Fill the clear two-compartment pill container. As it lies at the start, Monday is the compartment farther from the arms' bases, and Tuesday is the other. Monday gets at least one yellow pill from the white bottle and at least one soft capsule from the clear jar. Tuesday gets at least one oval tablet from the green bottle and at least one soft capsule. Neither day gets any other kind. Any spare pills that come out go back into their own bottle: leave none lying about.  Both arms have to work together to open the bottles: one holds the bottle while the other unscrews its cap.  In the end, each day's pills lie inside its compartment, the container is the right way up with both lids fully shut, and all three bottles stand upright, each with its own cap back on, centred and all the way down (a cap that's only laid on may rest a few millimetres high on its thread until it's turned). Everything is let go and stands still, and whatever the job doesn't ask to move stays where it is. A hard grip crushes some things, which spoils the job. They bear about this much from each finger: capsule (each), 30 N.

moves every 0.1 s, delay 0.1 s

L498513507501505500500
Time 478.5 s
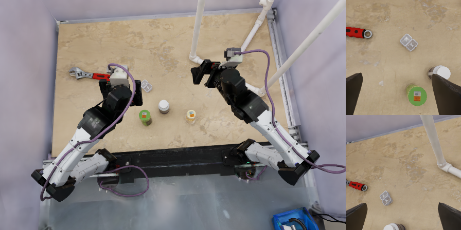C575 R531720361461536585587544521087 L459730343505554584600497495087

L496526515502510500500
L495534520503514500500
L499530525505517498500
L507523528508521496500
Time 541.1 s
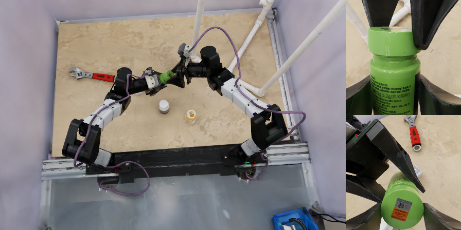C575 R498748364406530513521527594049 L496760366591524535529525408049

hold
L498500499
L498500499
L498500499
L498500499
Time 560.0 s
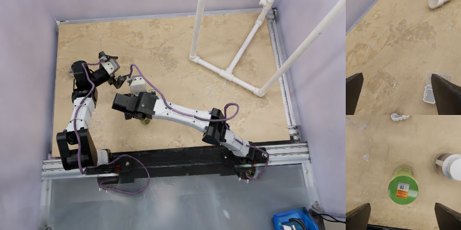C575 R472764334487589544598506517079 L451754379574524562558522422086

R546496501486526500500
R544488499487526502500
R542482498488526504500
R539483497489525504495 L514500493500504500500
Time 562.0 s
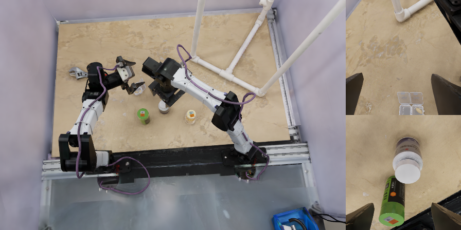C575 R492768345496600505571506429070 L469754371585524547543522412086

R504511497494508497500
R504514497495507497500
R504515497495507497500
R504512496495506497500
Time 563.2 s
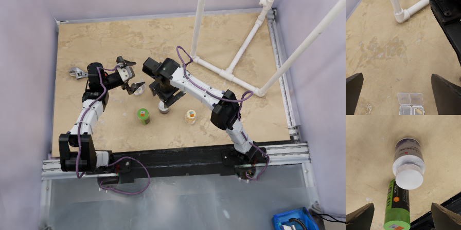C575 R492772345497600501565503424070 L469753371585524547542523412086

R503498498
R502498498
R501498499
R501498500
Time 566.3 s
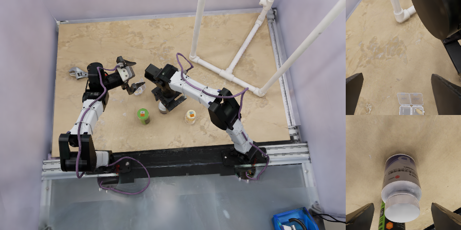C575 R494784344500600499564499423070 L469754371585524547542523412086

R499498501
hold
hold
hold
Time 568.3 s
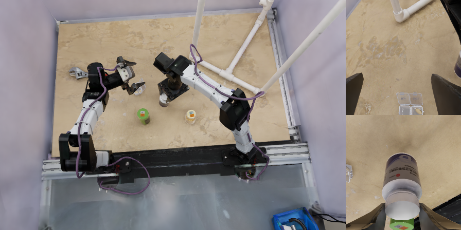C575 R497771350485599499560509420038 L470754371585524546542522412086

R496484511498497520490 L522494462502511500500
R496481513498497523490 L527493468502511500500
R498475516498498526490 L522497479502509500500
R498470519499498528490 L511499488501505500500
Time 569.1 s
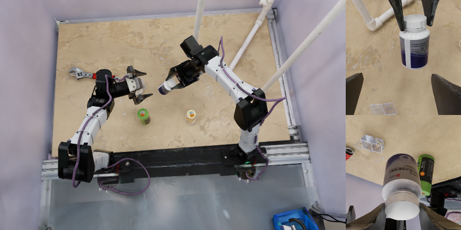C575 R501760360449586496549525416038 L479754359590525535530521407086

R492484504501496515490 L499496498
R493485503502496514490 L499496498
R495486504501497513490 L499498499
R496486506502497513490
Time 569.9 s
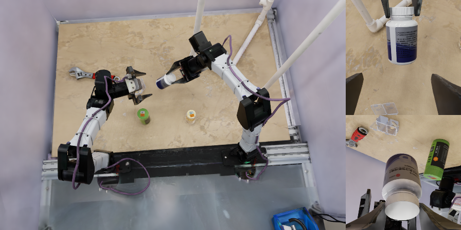C575 R501755364434575495543532416038 L479753358591524535530523407086

R495491500502497508490
R495493499502497506490
R495494499502497505490
R495494499502497505490
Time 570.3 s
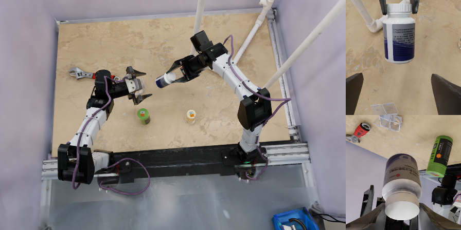C575 R501753364432573495542534416038 L479753358591524535530523407086

R496495499502497505490
R497496499502498503490
R499498500
hold
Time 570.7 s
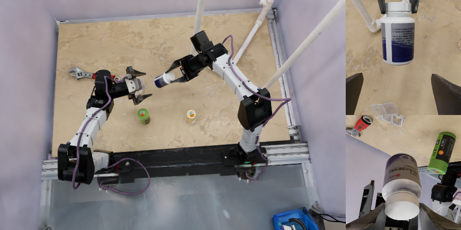C575 R500752364429570495543537417038 L479753358591524535530523407086

hold
hold
hold
L512503507
L525505514
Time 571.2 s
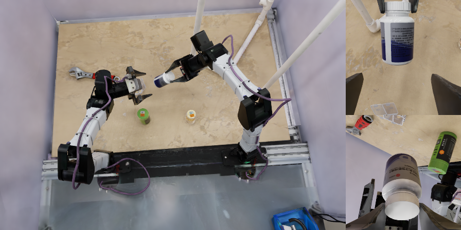C575 R499752364429570495543537418038 L479753359591524535530523407086

L524504514
L526500517
L523491521505496499500
L522488523506496499500
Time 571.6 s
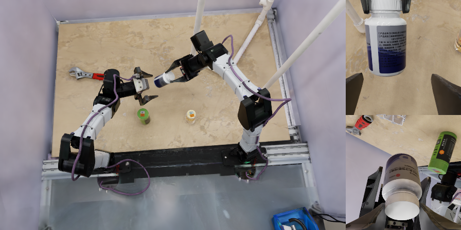C575 R499752364429570495543537418038 L486759360591527531527520406086

L523488521506496499500
L519487520506496499500
L517486518505496498500
L516486517505496498500
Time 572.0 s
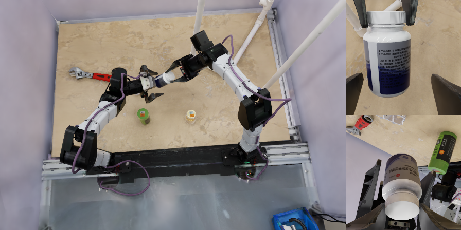C575 R499752364429570495543537418038 L492761362591527531526521406086

L512486515504496498500
L512486514504496498488
L512486513504496498488
L513487512504497498491
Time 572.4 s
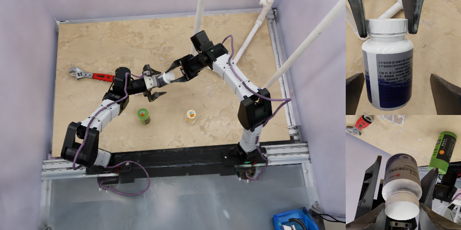C575 R499752364429570495543537418038 L494761364591527532527521406079

L513487512504497498500
L510486512504497498500
L508485512505497498500
L506484511505497498500
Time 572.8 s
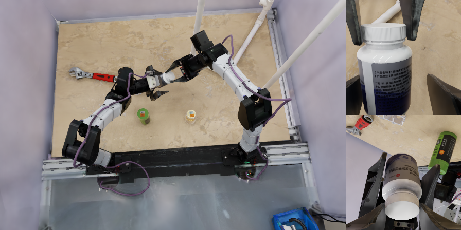C575 R500752364429570495543537418038 L496762364591527532527521406075

L506484510504497498500
L506485510504497498500
L505485509504497498500
L504487509504498498500
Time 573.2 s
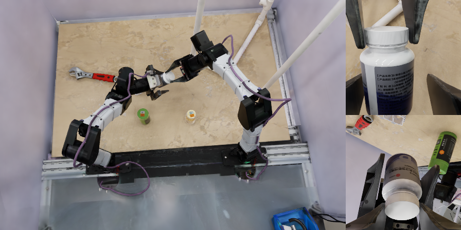C575 R500752364429570495543537418038 L497760365591526534528522407075

L502492506
L501496503
hold
hold
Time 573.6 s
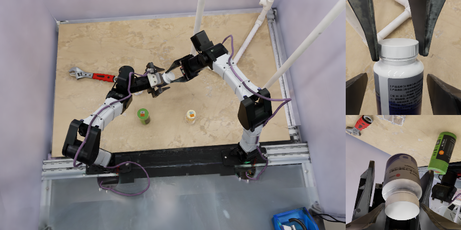C575 R500752364429570495543537418038 L498758367590524536530524408075

hold
hold
L500500499500500501460
L501500498500500501460
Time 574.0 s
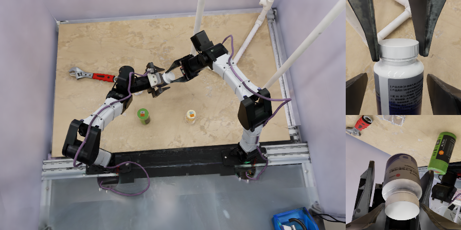C575 R500752364429570495543537418038 L498758367590524536530524408063

L500500498500500501460
L499500499500500500460
L499500499500500500460
L499500499500500500460
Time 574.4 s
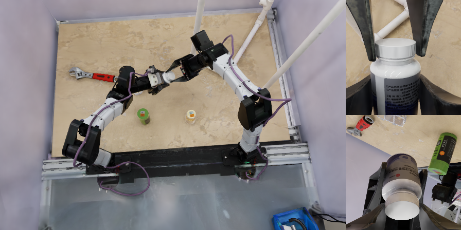C575 R500752365429570496543538418038 L498758366590524535530524408050

R499500499514484501490
R499500499529469502490
R498500500543456503490
R498503499550448503490 L499504498
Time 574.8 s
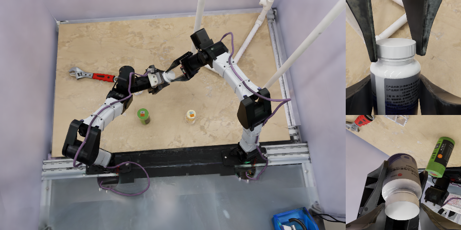C575 R500751365429571496552548429038 L498757367590523536530525408050

R499505499553444503490 L499506496
R499505499555443503490 L499506496497501501490
R499505499556442503490 L499506496497501501490
R499506499556442503490 L499506496497501501490
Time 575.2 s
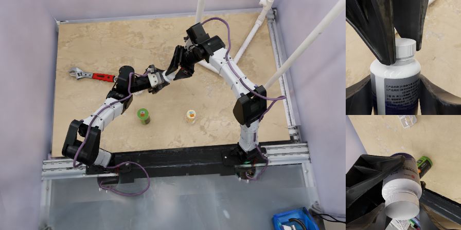C575 R500750365430571495571569490038 L498756367590522536531526408050

R499506500541456503490 L500506497
R498506501526471502490 L500506498
R496506502514484502490 L495507499
R495506501507490502490 L491508501
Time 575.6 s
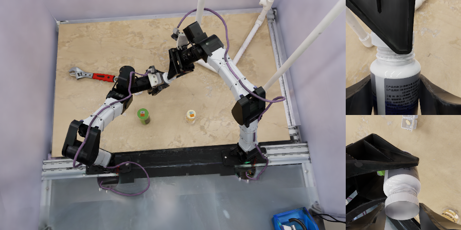C575 R500749365431572494563564543038 L498759365590526534529521407050

R494507500504494501490 L483513502502500500490
R494507500502495501490 L475516503503500500490
R494506500501497501490 L467513506501499505490
R495506501 L462510506497499510490
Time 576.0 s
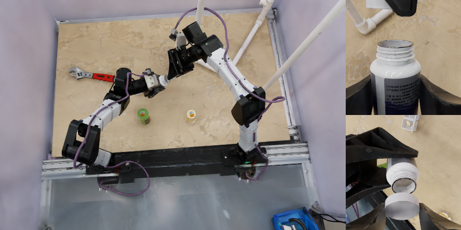C575 R500750364431572494561563548038 L492765365589529535531518407050

R496504502 L471504505498500509490
R498502501 L469498505496500511490
L466498504495500513490
L472495504496500511490
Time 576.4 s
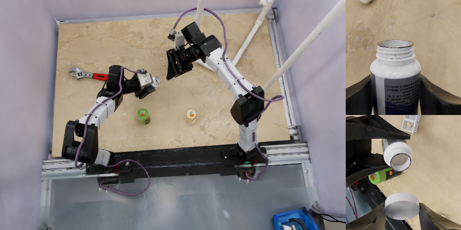C575 R499750365430572494560563549038 L481771366583542535533513406050

R500502499 L467498504494499513490
R501502499 L464505502492499515490
R501502499 L467505504493498513490
R501502499 L463510506492497515490
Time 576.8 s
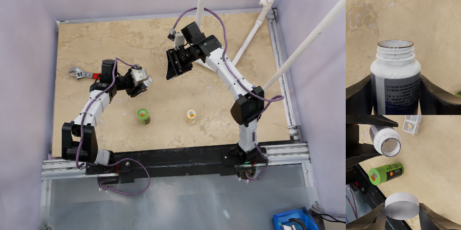C575 R499750365430571494560563550038 L470770367576556532534508406050

R501502499 L460515504489497517490
R501502499 L466512505491498514490
L461511507491497516490
L459512504490497517490
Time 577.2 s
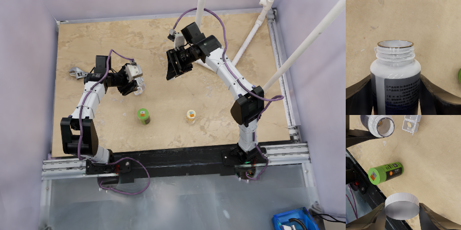C575 R499751365430571493560563549038 L461774367568568528536502407050

L466509505492498514490
L467513506491498517490
L471515504491498518490
L478513505493499516490
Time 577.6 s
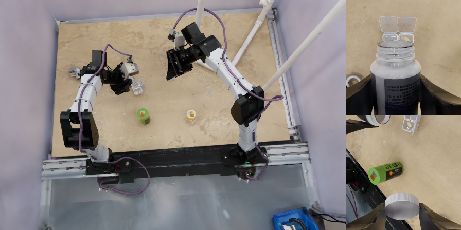C575 R499751365430571493560563549038 L452777367557579521538497408050

L484515506494499517490
L490515506494500517490
L493515508495500517490
L496513509496500515490
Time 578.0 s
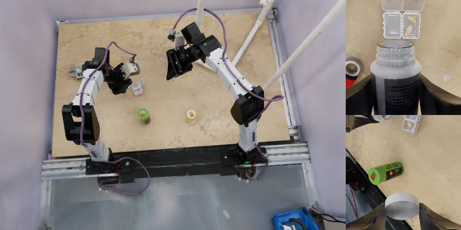C575 R499751365430571493560563549038 L447782367544589514539495408050

L496511508497498513490
L497508509498498512490
L498508509498498511490
L499508509499498510490
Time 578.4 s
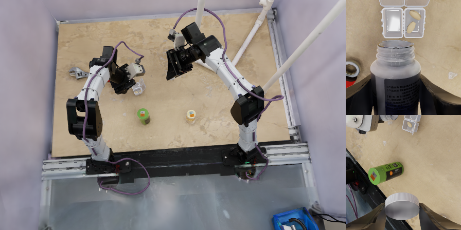C575 R499751365430571493560563549038 L447786368533594509538496408050

L499508509499498510490
L498505508500497507490
L498502509501498505490
L498499509501498503490
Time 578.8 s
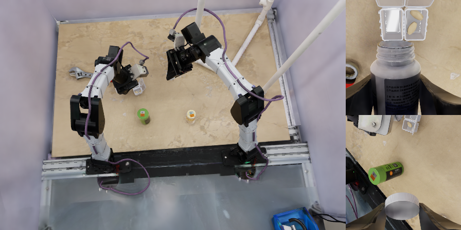C575 R499751365430571493560563549038 L447788368526596506538496408050

L499499509502498502490
L499499509502498502490
L500499508
L500499507
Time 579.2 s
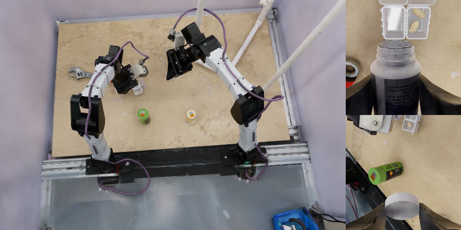C575 R499751365430571493560563549038 L447788368525597507539496408050

L501499506
L501500503
L500500502
hold
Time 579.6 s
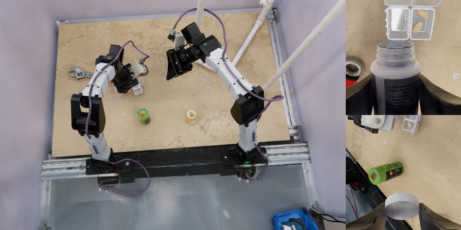C575 R499751365430571493560563549038 L447788369524597507540497409050

hold
hold
hold
hold
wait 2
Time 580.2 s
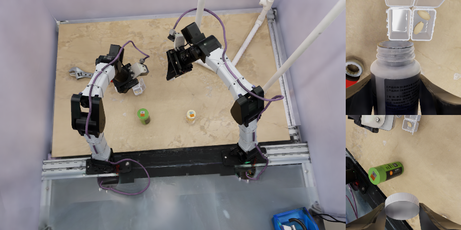C575 R499751365430571493560563549038 L447788369524597508540498409050

hold
L501504497497500505490
L502507494495500511490
L502505492492500516490
L500502490491499518490
L496497489490498520490
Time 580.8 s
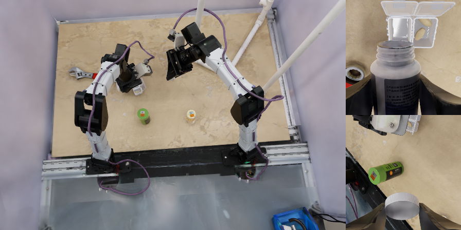C575 R499751365430571493560563549038 L450789371514599505538499408050

L492494489489497521490
L493495493493498511490
L494497497497498501490
L494497498500498494490
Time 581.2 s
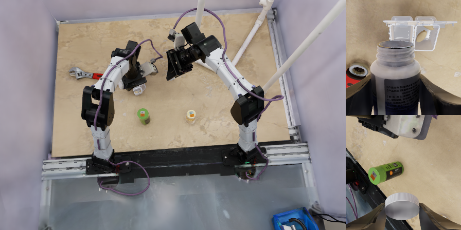C575 R499751365430571493560563549038 L451788372502600501538500408050

L495497499500498493490
L497500498503499487490
L498502495506501481490
L499501494506502483490
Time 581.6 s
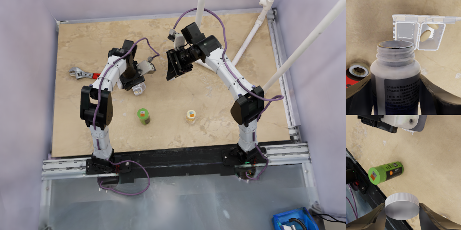C575 R499751365430571493560563549038 L449791372510599502542497409050

L499494495506502488490
L503491498506503492490
L503493494504503494490
L502495491502503496490
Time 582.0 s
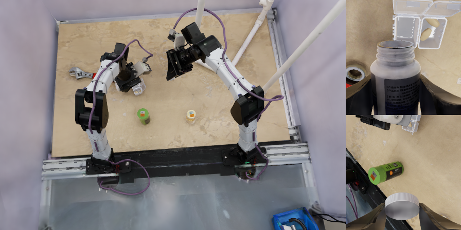C575 R499751365430571493560563549038 L448791371518598505542497409050

L502494492501503497490
L501493494502502497490
L501493494501502497490
L501493494501502497490
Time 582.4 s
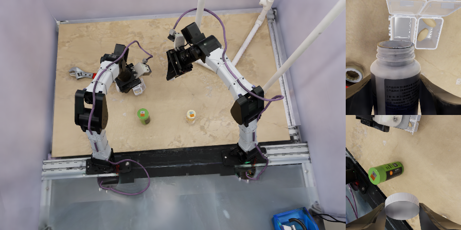C575 R499751365430571493560563549038 L448791371518598505542497409050

L501493494501502497490
L501494494501502498490
L500496496
L499499498
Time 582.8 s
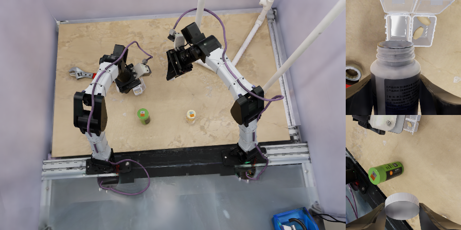C575 R499751365430571493560563549038 L448789370520598507540498408050

L499502499
L499503498
L499502498
L500502498
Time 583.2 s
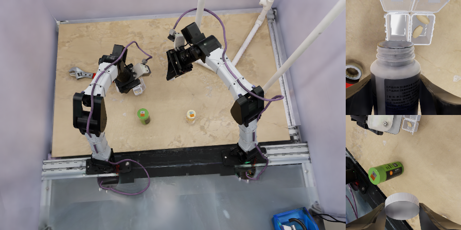C575 R499751365430571493560563549038 L448789369521598507540498408050

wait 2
L499500498497500506490
L499500496494499512490
L499497496492499518490
L499497498491499522490
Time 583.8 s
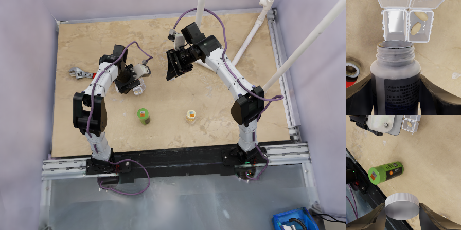C575 R499751365430571493560563549038 L448788369516599504539498408050

L498497496490498524490
L494497494489497526490
L494497500494497515490
L495497506498497506490
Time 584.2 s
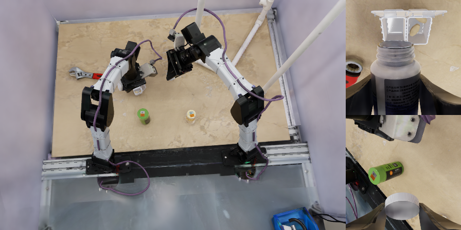C575 R499751365430571493560563549038 L451787370500600498538498407050

L496497509501497499490
L495499509504497492490
L497502507506498486490
L498505504508499482490
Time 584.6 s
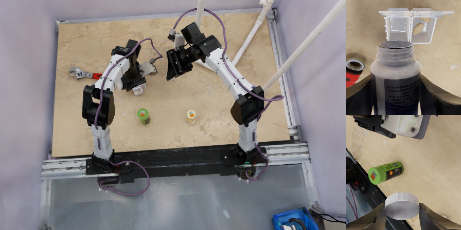C575 R499751365430571493560563549038 L450788370502600497540497408050

L500502504511500480490
L504497506511501484490
L505496507510502489490
L505496506507502494490
